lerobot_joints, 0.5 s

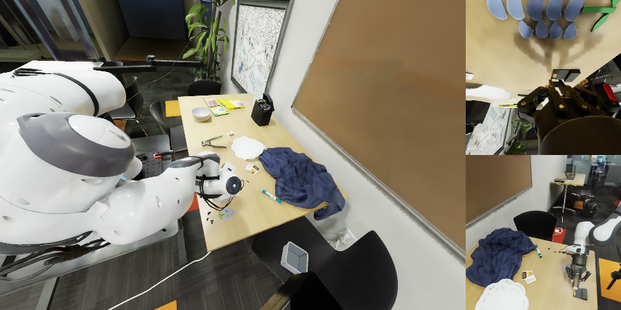R joints -85 78 42 -125 -42 147 -104, 396 -39 41, -1 67 -74, -100 0 2, 21. Camera 250 -507 754, 33 61 -73, 92 -37 10
{"j1.pos": -85.5, "j2.pos": 78.4, "j3.pos": 42.1, "j4.pos": -124.7, "j5.pos": -42.4, "j6.pos": 147.2, "j7.pos": -104.2, "grip.pos": 23}

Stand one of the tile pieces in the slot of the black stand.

{"j1.pos": -84.7, "j2.pos": 79.9, "j3.pos": 41.1, "j4.pos": -123.6, "j5.pos": -42.2, "j6.pos": 148.5, "j7.pos": -105.2, "grip.pos": 0}
